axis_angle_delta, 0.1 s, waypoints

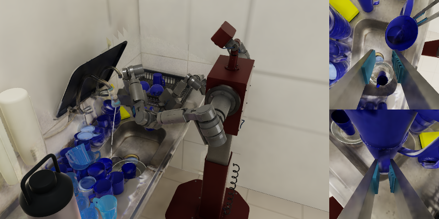R 388 -18 228, 47 31 -82, 72 -67 16, 13. L 467 97 315, 0 -30 -95, -98 -19 6, 30. Camera -155 1224 1207, 31 -77 -56, -93 -37 0

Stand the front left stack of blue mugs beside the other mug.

right position: -0.2 -3.3 -0.1; rotation: 0.01 0.11 -0.99 14.1; gripper: 0.0
left position: 0.0 0.4 0.8; rotation: 0.66 0.36 -0.66 0.5; gripper: 3.0
